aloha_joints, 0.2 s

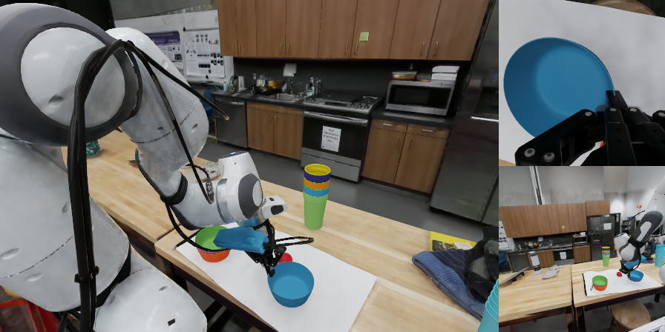R joints -7 -19 5 -167 -27 146 21, 332 -57 77, -1 -28 -96, 2 96 -28, 2. Camera -135 -297 647, 77 48 -43, 51 -86 -4
[-0.129, -0.340, 0.080, -2.908, -0.478, 2.543, 0.368, 0.03]

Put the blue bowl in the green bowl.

[-0.045, -0.459, 0.026, -2.915, -0.406, 2.436, 0.295, 0.01]
